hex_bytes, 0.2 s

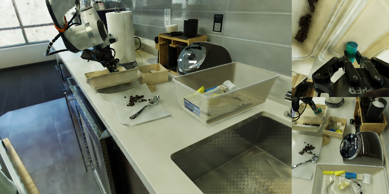R -198 344 1010, 18 94 30, -84 -2 55, 28. Camera 377, -3 45 89, 100 6 0

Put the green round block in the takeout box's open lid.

8147FF7FC7EF812806631
